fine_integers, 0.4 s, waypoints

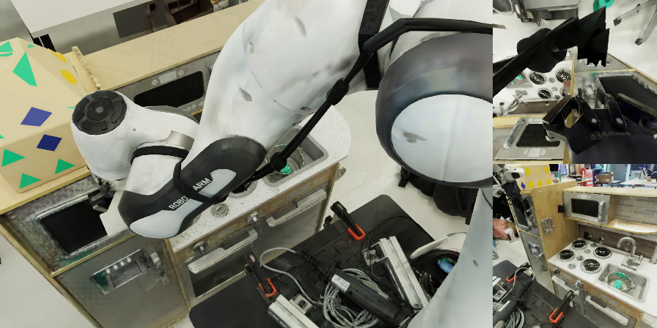R 512 330 336, 27 0 -96, -1 100 0, 38. Camera 13 347 1006, 54 -31 -78, -50 -87 0
51219,33047,33618,-176,28699,-34,3752

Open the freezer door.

50985,33039,33717,-219,28648,-49,3717
